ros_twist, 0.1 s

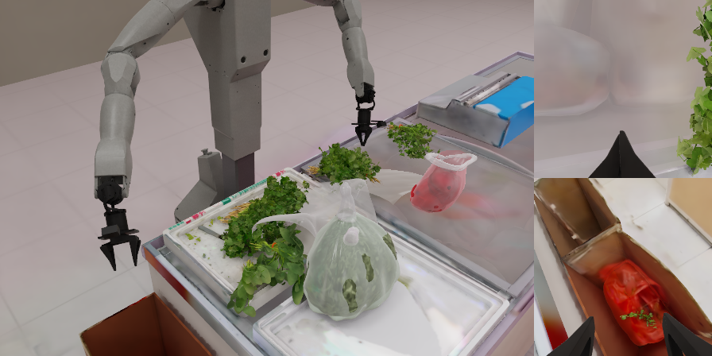R 565 -862 127, 67 -28 -69, -50 -86 -13, 55. L 481 337 20, 31 -30 -90, 1 -95 31, 0. Base. Camera 1550 -1205 1082, -61 55 -56, 67 74 0

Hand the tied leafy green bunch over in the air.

right_twist: {linear: {x: -0.002, y: -0.003, z: -0.002}, angular: {x: 0.00, y: 0.00, z: 0.00}}
right_gripper: {position: 0.056}
left_twist: {linear: {x: 0.000, y: 0.000, z: 0.000}, angular: {x: 0.00, y: 0.00, z: 0.00}}
left_gripper: {position: 0.000}
cmd_vel: {linear: {x: 0.000, y: 0.000}, angular: {z: 0.00}}
